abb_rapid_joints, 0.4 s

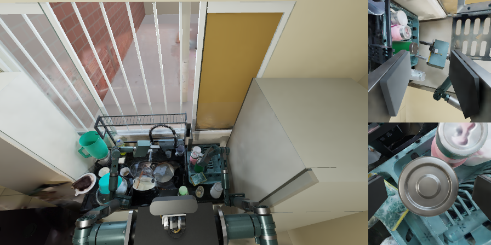R joints -71 91 90 -102 17 106 -49, 513 -209 347, 22 31 -93, 83 -56 1, 80. L joints -115 -92 102 -114 -57 91 -50, 517 140 564, 23 -88 -41, 3 -41 91, 34. Camera -73 -21 1544, 65 -4 -76, -6 -100 1
T_ROB_R: MoveAbsJ [-71.3,91.4,90.5,-101.5,17.4,106.5,-49.5], vmax, fine, tool0;
T_ROB_R: g_MoveTo 80.0;
T_ROB_L: MoveAbsJ [-114.6,-92.3,101.7,-113.8,-56.9,90.7,-50.2], vmax, fine, tool0;
T_ROB_L: g_MoveTo 34.4;

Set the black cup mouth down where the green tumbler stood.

T_ROB_R: MoveAbsJ [-70.3,91.7,90.6,-101.7,17.2,107.8,-48.9], vmax, fine, tool0;
T_ROB_L: g_MoveTo 35.0;
